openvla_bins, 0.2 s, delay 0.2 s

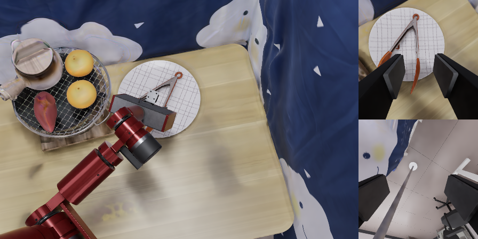R 457 112 1081, 0 35 94, 75 -62 23, 78. L -67 -29 1225, 23 -10 97, 92 34 -19, 40. Camera 1259, 0 -35 -94

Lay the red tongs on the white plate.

done
